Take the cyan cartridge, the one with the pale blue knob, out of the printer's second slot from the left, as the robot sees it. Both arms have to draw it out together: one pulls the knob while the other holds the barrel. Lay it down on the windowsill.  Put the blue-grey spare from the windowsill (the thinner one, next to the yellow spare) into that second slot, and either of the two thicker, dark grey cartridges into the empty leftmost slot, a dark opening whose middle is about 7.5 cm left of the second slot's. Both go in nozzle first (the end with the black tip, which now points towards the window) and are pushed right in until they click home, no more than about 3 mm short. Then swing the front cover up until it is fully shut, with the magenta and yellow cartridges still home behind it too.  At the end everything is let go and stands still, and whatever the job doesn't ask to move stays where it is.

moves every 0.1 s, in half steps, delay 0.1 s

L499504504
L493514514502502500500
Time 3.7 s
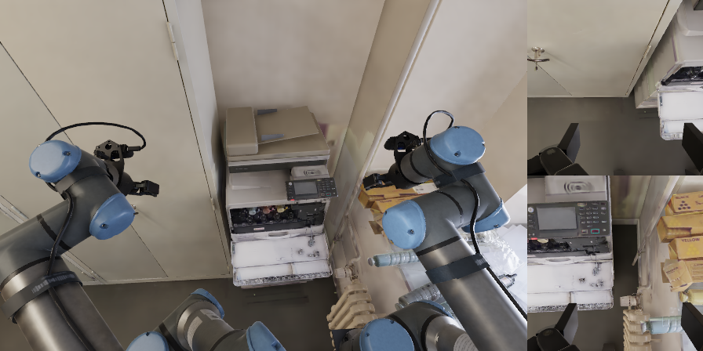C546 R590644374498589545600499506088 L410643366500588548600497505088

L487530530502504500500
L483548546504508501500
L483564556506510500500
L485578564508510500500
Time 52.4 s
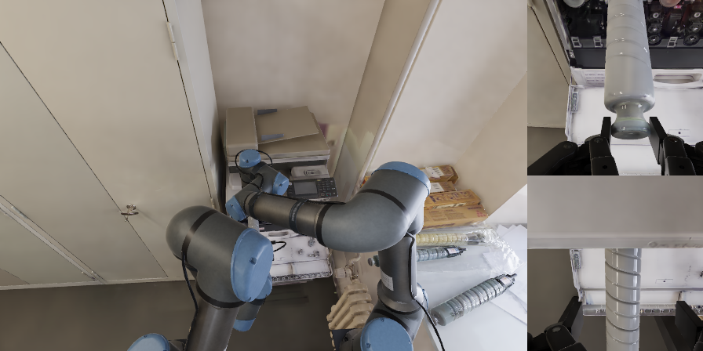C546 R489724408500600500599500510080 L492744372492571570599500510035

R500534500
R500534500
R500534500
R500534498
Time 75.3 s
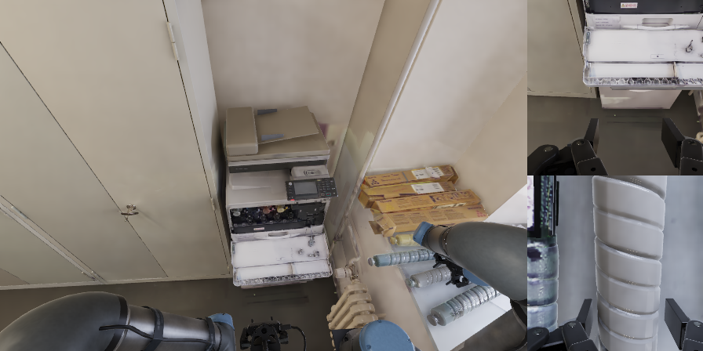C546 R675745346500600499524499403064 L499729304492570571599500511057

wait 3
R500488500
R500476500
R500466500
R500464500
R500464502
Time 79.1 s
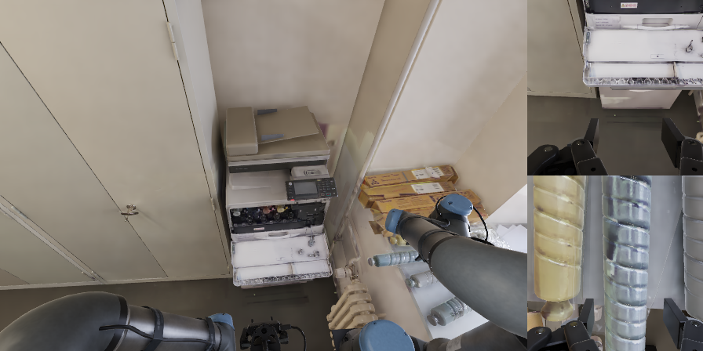C546 R649732364501600500513500401062 L499729304492570571599500511057

R500524500
R500522498
R500526498
R500534498
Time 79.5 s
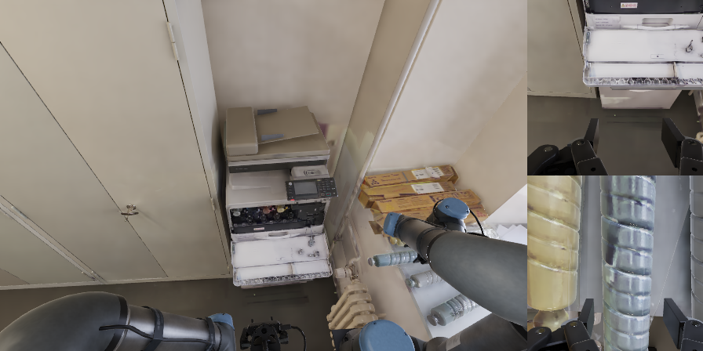C546 R649737364501600500513500401062 L499729304492570571599500511057

R500534500
R500532500
R500534500
R500524498
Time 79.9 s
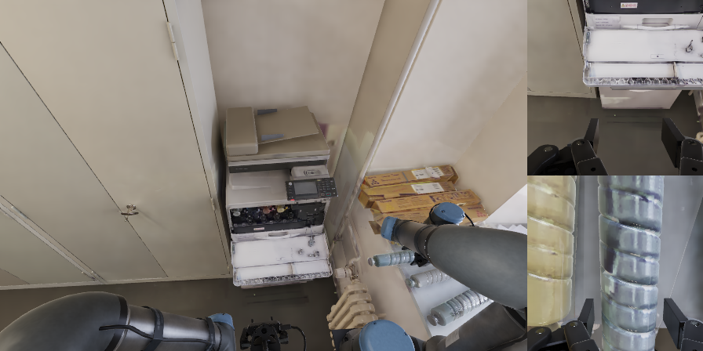C546 R649744364501600500513500401062 L499729304492570571599500511057

R500512498
hold
R500500500500500500460
R500500500500500500460
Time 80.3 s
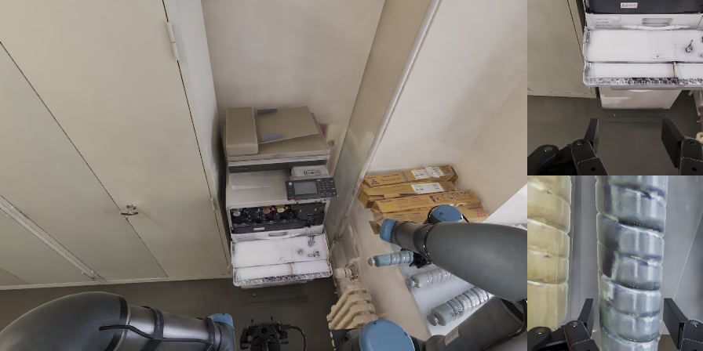C546 R649744364501600500513500401055 L499729304492570571599500511057

R500500500500500500460
R500500500500500500460
R500500500500500500460
R500500500500500500460
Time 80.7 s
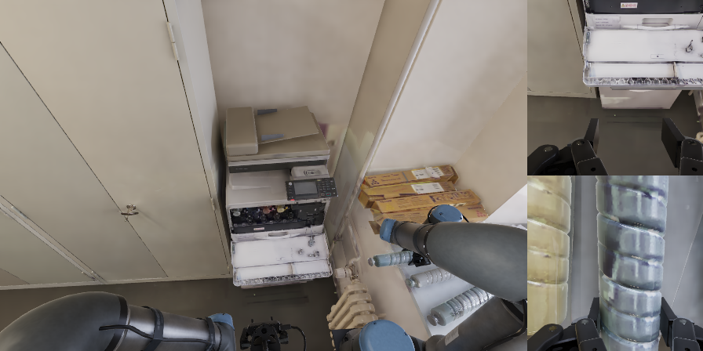C546 R649744364501600500513500401049 L499729304492570571599500511057

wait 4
R500488500
R500476500
R500466502
R500464502
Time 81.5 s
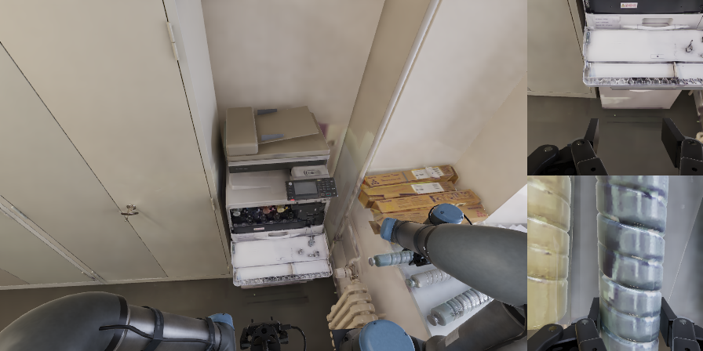C546 R649741363500600500513499401049 L499729304492570571599500511057

R500464502
R501464504
R503472503
R501472504
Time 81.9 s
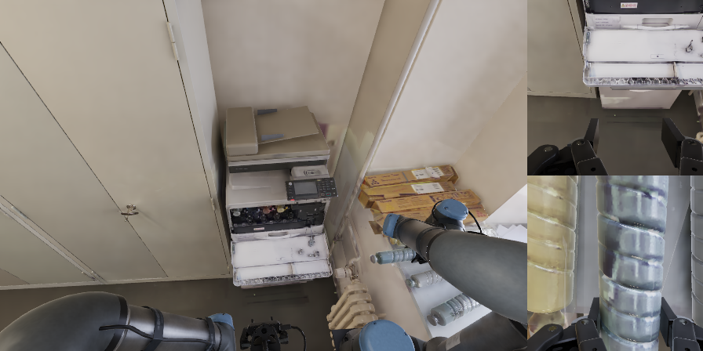C546 R649735363500600500513499401049 L499729304492570571599500511057

R500470502
R501464504
R500464502
R501464504
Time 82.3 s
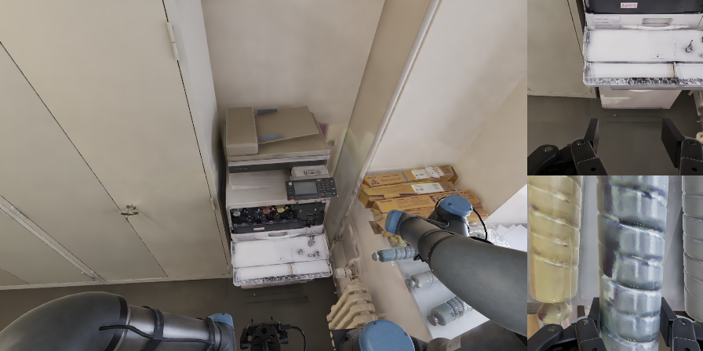C546 R649731363500600499513499401049 L499729303492570571599500511057

R500464502
R501472504
R500484502
R501494504
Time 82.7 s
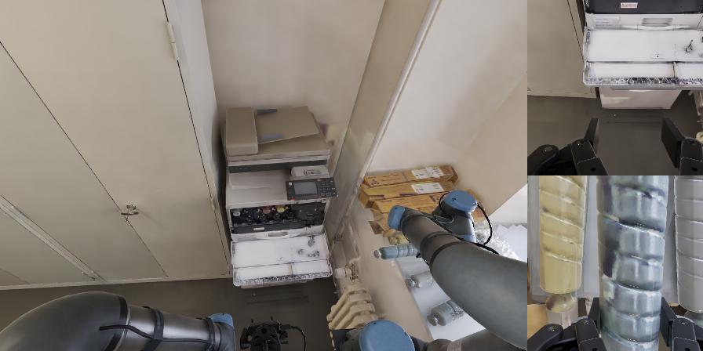C546 R649726363500600500513499401049 L499729303492570571599500511057

R500496502
R500496502
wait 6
R500486498500498500490
R493452489500492500490
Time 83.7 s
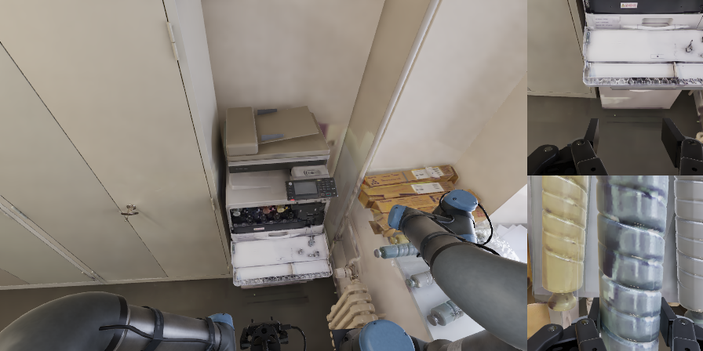C546 R649725364501600500513500401049 L499729303492570571599500511057

R488410476500484500490
R480386464500478500490
R479390460500478502490
R483424467500484502490
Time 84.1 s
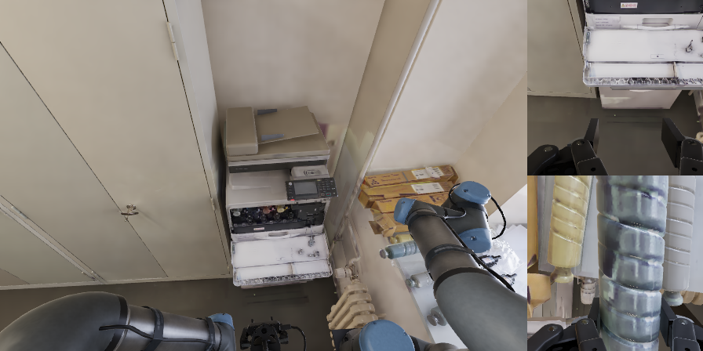C546 R645705357500600500526500403049 L499729303492570571599500511057

R492464484500494500490
R499492496
hold
hold
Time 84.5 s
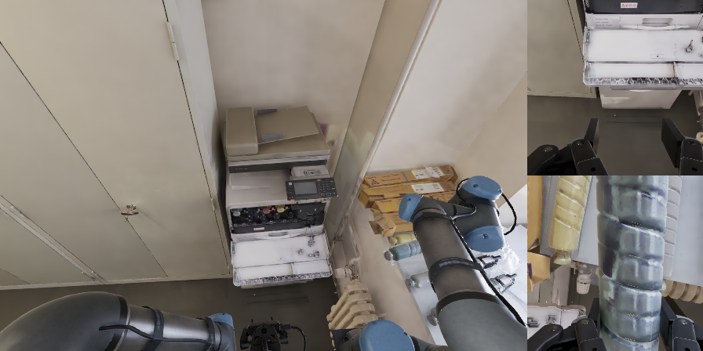C546 R645702356500600500527500404049 L499729303492570571599500511057

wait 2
R495500503
R481498513
R458496529500496500490
R433492544
R408488553500494500490
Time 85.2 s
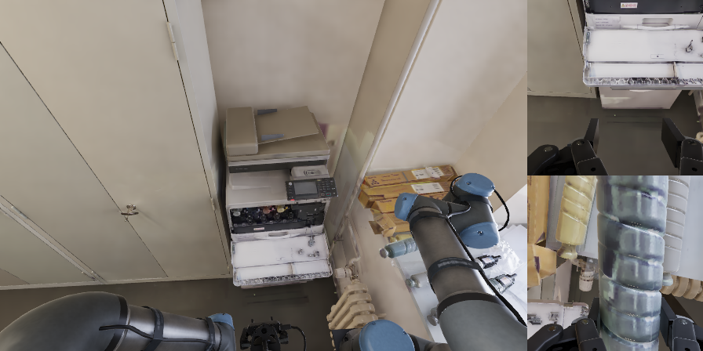C546 R638702360500600500529500404049 L499729303492570571599500511057

R387484558500494500490
R368484557500492500490
R349482554500492500490
R332480543500492500490
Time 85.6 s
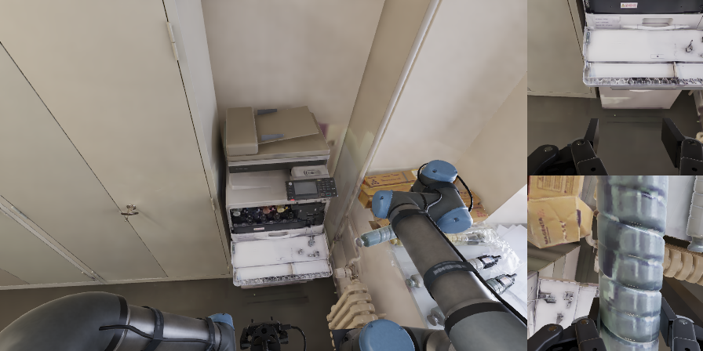C546 R615699371500600499533499406049 L499729303492570571599500511057

R320478532500490500490
R312480515500490500490
R307480498500490500490
R307478480500490500490
